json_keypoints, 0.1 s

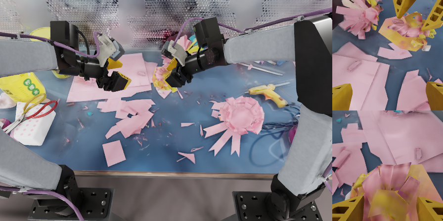R 392 21 111, 22 78 -59, 97 -22 8, 48. L 366 165 139, 43 -72 -55, -87 -48 -6, 74. Camera -85 11 546, 59 2 -81, 2 -100 -1
{"right": {"points": [364.7, -72.6, 181.4, 358.5, 28.1, 108.1, 424.6, 13.2, 113.7]}, "left": {"points": [313.9, 251.3, 205.1, 324.5, 142.6, 136.6, 406.8, 187.9, 142.2]}}

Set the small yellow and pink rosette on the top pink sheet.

{"right": {"points": [359.1, -64.4, 177.8, 315.9, 27.5, 106.0, 380.6, 35.1, 106.3]}, "left": {"points": [317.2, 229.4, 208.6, 291.1, 121.9, 144.5, 378.1, 137.0, 144.4]}}
